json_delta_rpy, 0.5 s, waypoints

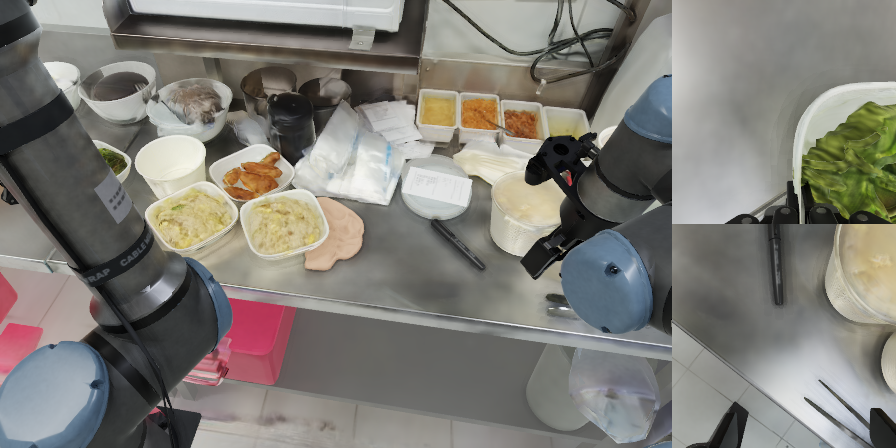R 335 -252 148, 19 4 -98, 64 -76 9, 87. L 440 644 50, 36 -17 -92, 85 -36 39, 5. Camera -142 -21 714, 65 12 -75, 17 -99 -1

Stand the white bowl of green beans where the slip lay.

{"right": {"position": {"x": 0.1, "y": 0.0, "z": 0.0}, "rotation": {"roll": -0.1, "pitch": 0.1, "yaw": 0.0}}, "left": {"position": {"x": -8.2, "y": 4.6, "z": 39.3}, "rotation": {"roll": 0.4, "pitch": -0.4, "yaw": 1.3}, "grip": 0.00}}
